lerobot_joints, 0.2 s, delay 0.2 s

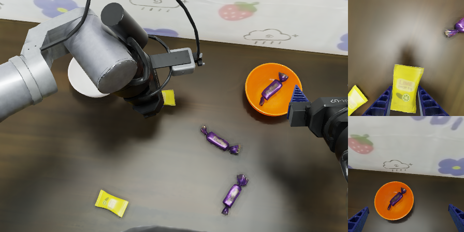R joints -12 -7 -6 -138 -14 88 -92, 442 -214 230, 80 13 -59, 15 -99 -1, 103. L joints -63 40 -61 -74 72 60 114, 460 75 60, 16 -33 -93, -93 -36 -4, 35. Camera 133 4 880, 33 4 -94, 12 -99 0
{"right_j1.pos": -11.8, "right_j2.pos": -7.2, "right_j3.pos": -6.4, "right_j4.pos": -137.8, "right_j5.pos": -13.7, "right_j6.pos": 87.7, "right_j7.pos": -91.9, "right_grip.pos": 100, "left_j1.pos": -62.9, "left_j2.pos": 39.6, "left_j3.pos": -60.9, "left_j4.pos": -74.1, "left_j5.pos": 71.6, "left_j6.pos": 60.0, "left_j7.pos": 113.8, "left_grip.pos": 34}

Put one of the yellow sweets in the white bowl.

{"right_j1.pos": -11.8, "right_j2.pos": -7.2, "right_j3.pos": -6.4, "right_j4.pos": -137.8, "right_j5.pos": -13.7, "right_j6.pos": 87.7, "right_j7.pos": -91.9, "right_grip.pos": 100, "left_j1.pos": -61.4, "left_j2.pos": 48.0, "left_j3.pos": -56.6, "left_j4.pos": -82.0, "left_j5.pos": 68.4, "left_j6.pos": 63.8, "left_j7.pos": 97.9, "left_grip.pos": 0}
